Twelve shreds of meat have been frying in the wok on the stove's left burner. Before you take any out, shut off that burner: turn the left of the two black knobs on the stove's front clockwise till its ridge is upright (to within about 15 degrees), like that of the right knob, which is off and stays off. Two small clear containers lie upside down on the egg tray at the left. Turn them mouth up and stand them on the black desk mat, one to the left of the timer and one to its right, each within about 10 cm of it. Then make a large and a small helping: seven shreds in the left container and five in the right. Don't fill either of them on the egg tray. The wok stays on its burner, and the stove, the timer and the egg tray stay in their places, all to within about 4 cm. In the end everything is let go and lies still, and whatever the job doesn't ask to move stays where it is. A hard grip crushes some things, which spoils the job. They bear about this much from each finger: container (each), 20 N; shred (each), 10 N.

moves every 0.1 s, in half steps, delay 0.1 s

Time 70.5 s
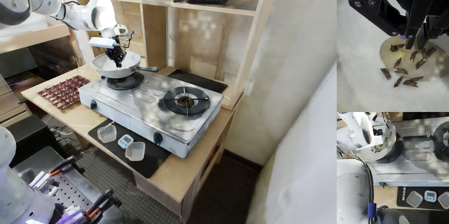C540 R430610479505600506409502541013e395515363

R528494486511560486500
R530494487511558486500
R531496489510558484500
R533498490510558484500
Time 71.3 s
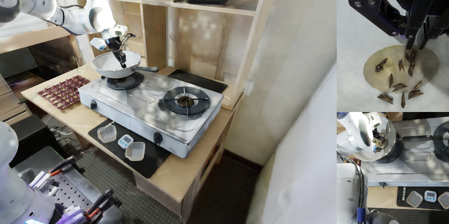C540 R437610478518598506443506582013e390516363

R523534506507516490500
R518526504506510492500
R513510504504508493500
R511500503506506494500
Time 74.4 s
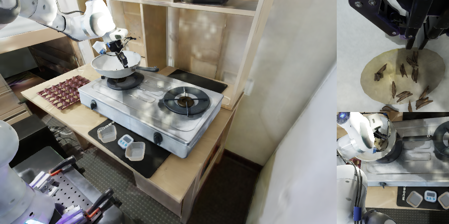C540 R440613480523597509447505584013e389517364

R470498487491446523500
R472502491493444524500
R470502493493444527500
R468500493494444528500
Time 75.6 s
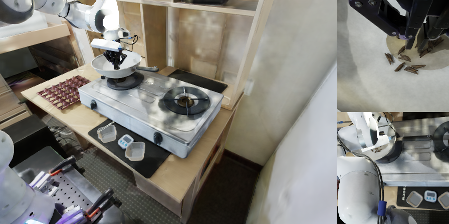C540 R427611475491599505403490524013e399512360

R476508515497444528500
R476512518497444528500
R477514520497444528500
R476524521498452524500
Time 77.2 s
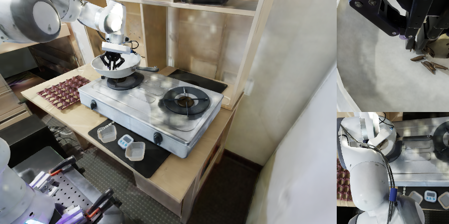C540 R418616474472595491408470476013e406524367

R499494507
R497494503
R497496500
hold
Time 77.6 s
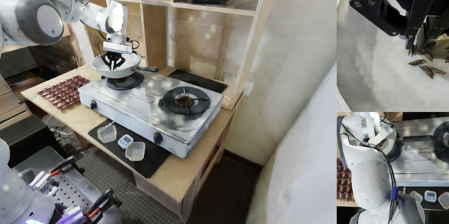C540 R418616476470595492408469475013e407525368

hold
R501500496
R501500496
R501500496
R501500496
R501500496
R501500496
R501500496
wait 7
R497504497
R496510499
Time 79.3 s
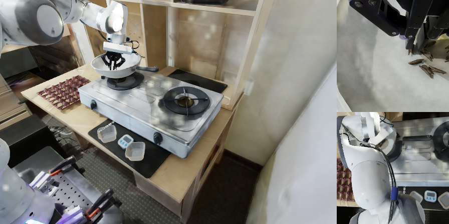C540 R418616476470595491408469475013e407525368

R496514499
R497518500
R499520504
R500518506
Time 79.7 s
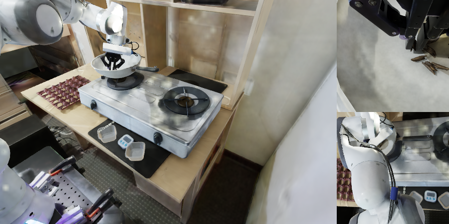C540 R417618474470595490409468475013e407525368

R500520508503502497500
R500522511
R500522511
R501520513
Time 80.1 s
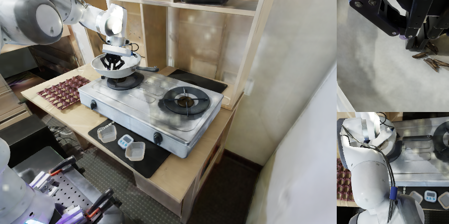C540 R417619474470595490409468475013e407525368

R503518511
R503518511
R503518511
R503518511
R503518511
R500500500500500500500
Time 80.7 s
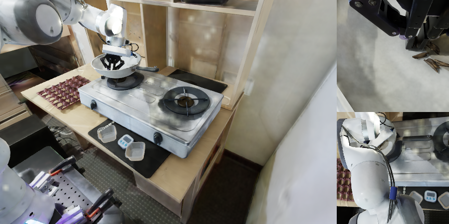C540 R417619474470595490408469475013e407525368

hold
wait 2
R500500500500500500495
R500498500500500500495
R500498500500500500495
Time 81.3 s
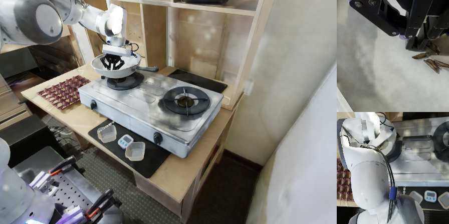C540 R417619474470595490408469475010e407525368

hold
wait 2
R500498500500500500505
R500498500500500500505
hold
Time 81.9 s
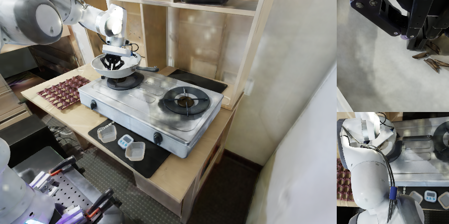C540 R417619474470595490408469475011e407525368

hold
R500500500500500500507
R500500500500500500507
R500500500500500500505
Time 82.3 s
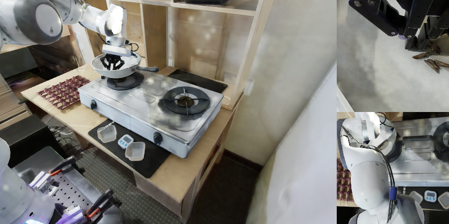C540 R416619474470595490408469475018e406525368

hold
hold
hold
R500502500500500500494
R501502499500500500494
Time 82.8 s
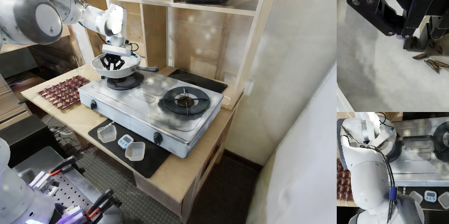C540 R416619474470595490408469475019e406525368

hold
R501500501
R501500501500500500505
R500500500500500500505
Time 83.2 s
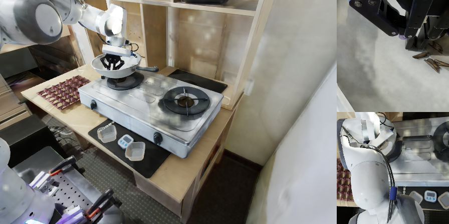C540 R416619474470595490408469475014e406525368

hold
hold
R500500500500500500494
R500500500500500500494
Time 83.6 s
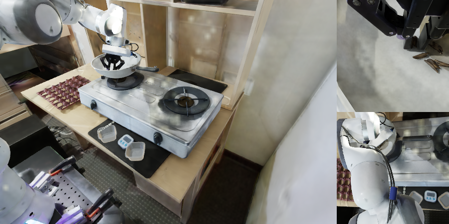C540 R416619474470595490408469475018e406525368

hold
hold
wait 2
R501498501500500500495
R500498503500500500495
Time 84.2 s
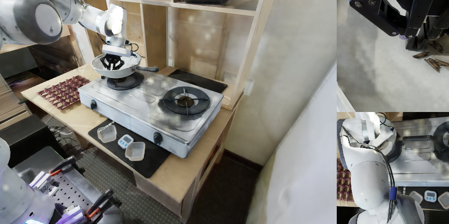C540 R416619474470595490408468475012e406525368

hold
hold
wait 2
R501498501500500500507
R501498501500500500507
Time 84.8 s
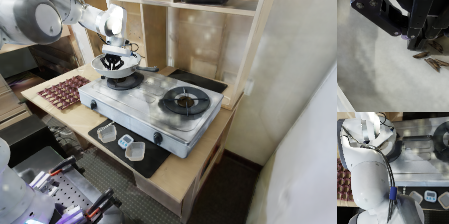C540 R416619474470595490408468475009e406525368

R501500501500500500505
hold
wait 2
R500502500500500500494
R500502500500500500494
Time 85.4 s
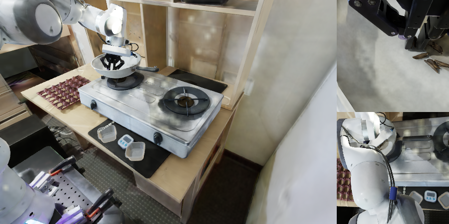C540 R416619474470595490408469475014e406525368

hold
hold
R500502500500500500505
R500502500500500500505
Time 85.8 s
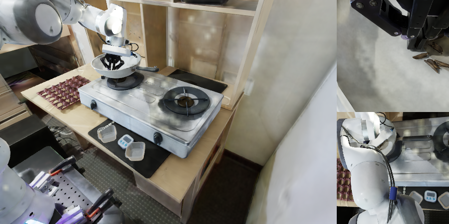C540 R416619474470595490408469475009e406525368

hold
hold
R500502500500500500505
R500500500500500500505
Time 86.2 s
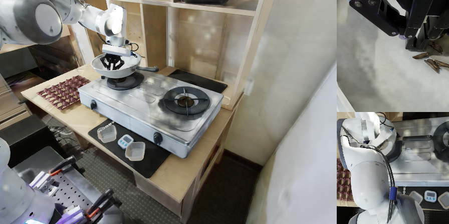C540 R416619474470595490408469475014e406525368

hold
hold
R500500500500500500494
R501500501500500500494
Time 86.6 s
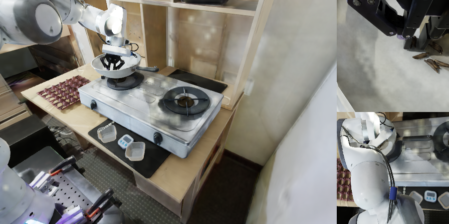C540 R416619474470595490408469475018e406525368

hold
hold
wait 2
R500500500500500500495
R500500500500500500495
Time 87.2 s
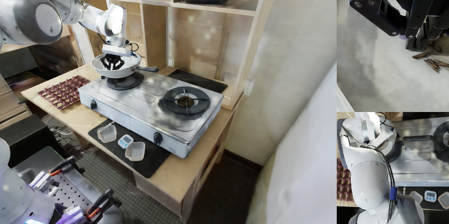C540 R417619474470595490408469475012e407525368

hold
hold
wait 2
R500500500500500500507
R499500501500500500507
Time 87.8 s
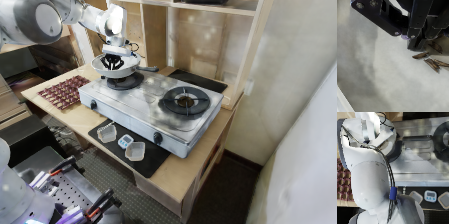C540 R417619474470595490408469475008e407525368

R499500501500500500505
hold
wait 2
R500500500500500500495
hold
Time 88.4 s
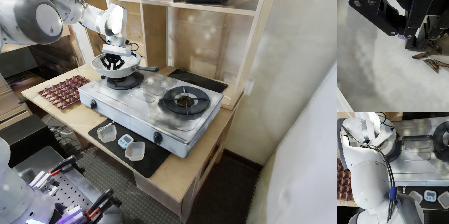C540 R417619474470595490408469475015e407525368

hold
hold
R499500499500500500506
R499500499500500500506
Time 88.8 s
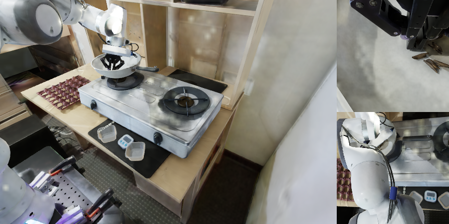C540 R417619474470595490408469475010e407525368

hold
hold
R499500499500500500495
R499500499500500500495
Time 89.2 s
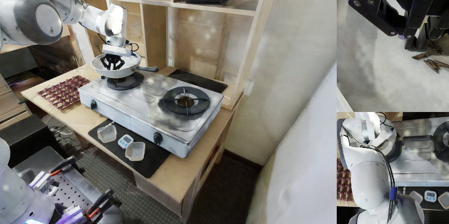C540 R417619474470595490408469475015e407525368

hold
hold
R501500499500500500506
R501500499500500500506
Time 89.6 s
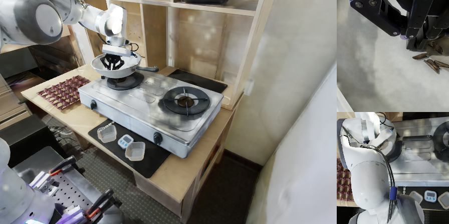C540 R416619474470595490408469475011e407525368

hold
hold
R501500499500500500495
R501500499500500500495
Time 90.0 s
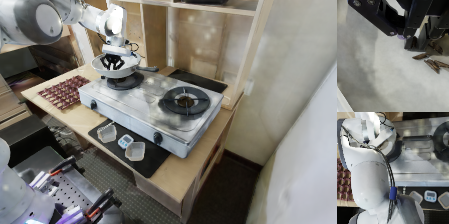C540 R416619474470595490408469475017e407525368

hold
hold
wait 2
R499500499500500500495
R499500499500500500495
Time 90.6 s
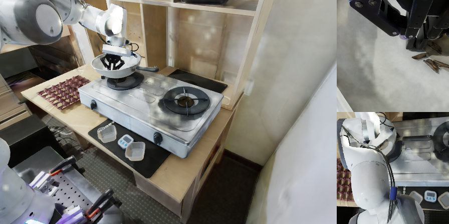C540 R417619474470595490408469475011e407525368

hold
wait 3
R504478501
R510458504
R513426504503500492500
